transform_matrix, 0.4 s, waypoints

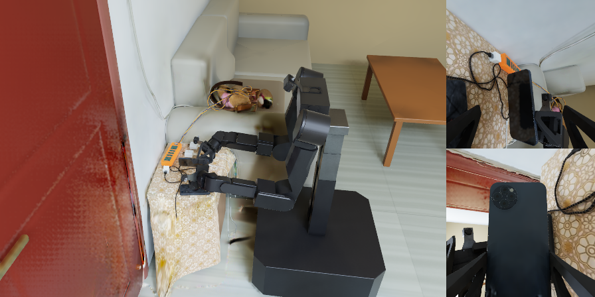R 491 -16 104, 49 82 -29, 7 -38 -92, 71. L 503 98 140, 67 -72 -18, -10 -34 94, 94. Camera 162 1500 1239, 11 -82 -56, -99 -14 0
right matrix: 0.867 0.072 0.492 0.491 -0.434 -0.376 0.819 -0.016 0.244 -0.924 -0.295 0.104; gripper: 0.071
left matrix: 0.734 -0.102 0.672 0.503 0.610 -0.337 -0.718 0.098 0.299 0.936 -0.185 0.140; gripper: 0.094

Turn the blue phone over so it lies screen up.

right matrix: 0.839 0.025 0.543 0.506 -0.535 -0.145 0.833 -0.010 0.100 -0.989 -0.109 0.129; gripper: 0.056
left matrix: 0.797 -0.050 0.602 0.518 0.591 -0.139 -0.794 0.074 0.124 0.989 -0.081 0.141
